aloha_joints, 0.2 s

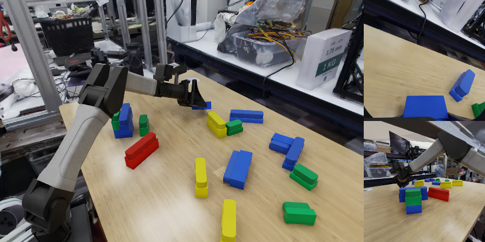R joints 40 149 117 4 42 -9, 565 316 38, 93 -10 -35, 8 -89 46, 60. Camera 161 -406 514, 34 76 -55, 90 -43 -5
[0.695, 2.593, 2.034, 0.063, 0.737, -0.160, 0.81]

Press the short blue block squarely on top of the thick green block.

[0.722, 2.485, 2.002, -0.077, 0.683, -0.337, 0.25]
